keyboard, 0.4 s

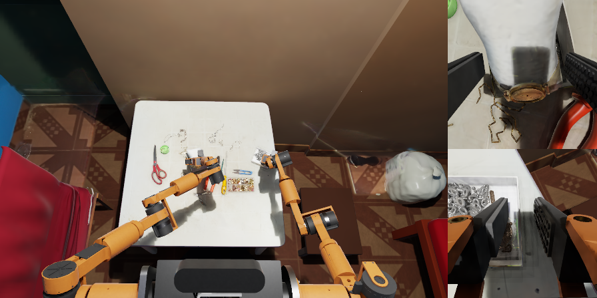R 285 1471 626, 19 88 43, 91 0 -42, 26. L -109 1426 595, -25 89 38, 97 20 16, 73. Camera 1496, 2 91 42, 100 -2 0

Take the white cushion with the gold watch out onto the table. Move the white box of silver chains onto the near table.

R> f1 x26 L> a1 f1
